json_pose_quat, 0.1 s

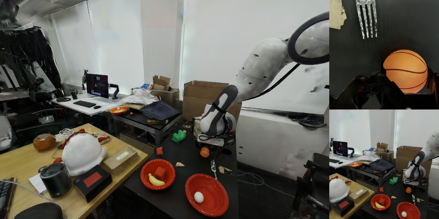R 605 -73 24, 1 0 -100, 86 50 0, 54. Camera 322 527 563, 70 -61 -36, -66 -76 1
{"arm": {"position": [0.605, -0.073, 0.024], "rotation": [0.003, 0.499, 0.867, 0.001], "gripper": 0.054}}

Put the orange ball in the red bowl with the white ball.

{"arm": {"position": [0.604, -0.072, 0.027], "rotation": [0.002, 0.499, 0.867, -0.003], "gripper": 0.013}}
